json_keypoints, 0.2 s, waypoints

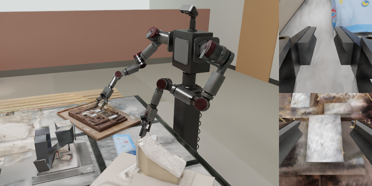R 589 -388 74, 62 30 -73, 44 -90 0, 65. L 448 318 155, 34 -4 -94, -11 -99 0, 24. Camera 934 1616 943, -32 -88 -34, -94 34 0
{"right": {"points": [515.0, -424.2, 160.8, 570.5, -350.0, 73.6, 608.0, -425.9, 74.0]}, "left": {"points": [406.8, 322.6, 268.1, 445.3, 296.2, 155.4, 450.4, 340.4, 155.5]}}

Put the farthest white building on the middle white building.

{"right": {"points": [514.7, -423.2, 157.7, 570.0, -348.5, 70.4, 608.0, -425.8, 70.9]}, "left": {"points": [406.8, 322.4, 268.2, 445.2, 295.2, 155.4, 450.4, 341.1, 155.6]}}
